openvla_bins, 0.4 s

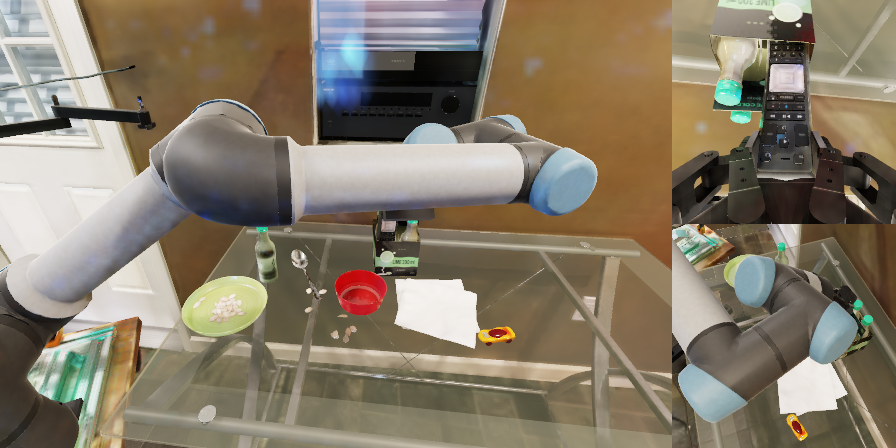R 129 -59 758, -3 17 98, -100 3 -3, 42. Camera 549, -1 -86 -50

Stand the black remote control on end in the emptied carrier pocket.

127 144 136 128 128 128 6
